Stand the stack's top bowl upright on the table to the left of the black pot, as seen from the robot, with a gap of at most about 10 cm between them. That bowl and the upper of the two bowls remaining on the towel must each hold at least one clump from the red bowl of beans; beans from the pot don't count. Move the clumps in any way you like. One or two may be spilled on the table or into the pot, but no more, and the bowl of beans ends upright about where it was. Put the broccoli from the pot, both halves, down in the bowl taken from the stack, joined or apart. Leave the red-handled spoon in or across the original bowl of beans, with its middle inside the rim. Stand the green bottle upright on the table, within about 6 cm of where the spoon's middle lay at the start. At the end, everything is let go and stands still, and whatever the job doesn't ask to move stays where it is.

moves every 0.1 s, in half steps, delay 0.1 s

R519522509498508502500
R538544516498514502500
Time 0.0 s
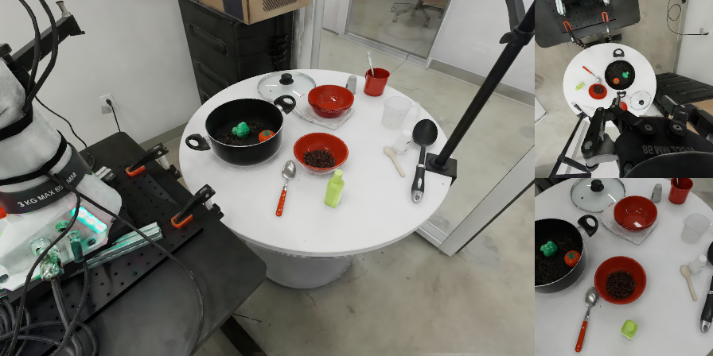C549 R464519414496599515449485585088e391444310

R555564524496522501500
R552556519496518501500
R555562522496520501500
R561562525496522501500
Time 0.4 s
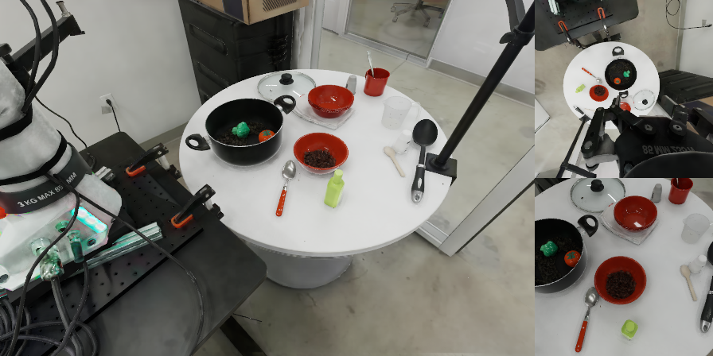C549 R469527417496599514456485588088e396443315

R567566528496526499500
R555550522496520499500
R557552524494522499491
R561552529494522499491
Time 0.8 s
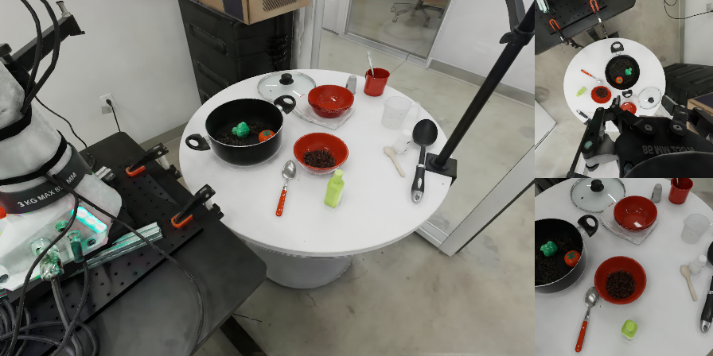C549 R476536419496599514465486593086e402442322

R568560534494526499493
R556548530496520499500
R558552530496520499492
R562556531494522499492
